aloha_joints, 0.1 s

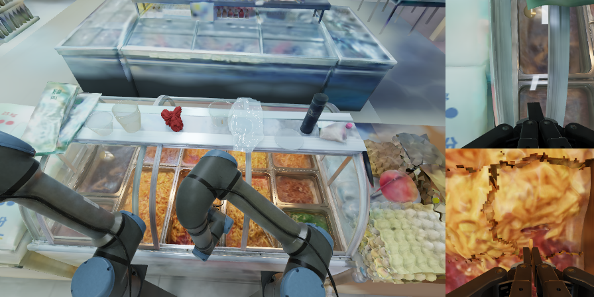R joints -29 -157 -119 6 90 63, 330 30 149, -1 -1 -100, -5 -100 1, 4. L joints -12 -117 -99 -48 63 76, 375 870 562, 45 0 -89, 0 -100 0, 1. Camera -66 -61 1406, 62 1 -78, 4 -100 2
[-0.209, -2.038, -1.726, -0.837, 1.107, 1.320, 0.01, -0.503, -2.738, -2.075, 0.098, 1.573, 1.108, 0.04]

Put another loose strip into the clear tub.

[-0.209, -2.038, -1.726, -0.837, 1.107, 1.320, 0.00, -0.496, -2.622, -2.123, 0.031, 1.572, 1.115, 0.05]
